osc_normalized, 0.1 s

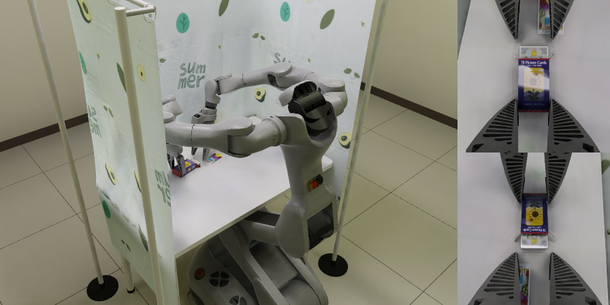R 578 15 37, -6 36 -93, 98 18 0, 61. L 554 155 30, 2 -14 -99, -98 -17 0, 61. Camera -849 1014 1237, 64 -53 -56, -64 -77 0

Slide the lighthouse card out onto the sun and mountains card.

[-0.004, 0.017, -0.011, 0.000, 0.000, 0.000, -0.02, 0.000, 0.000, 0.000, 0.000, 0.000, 0.000, 0.01]
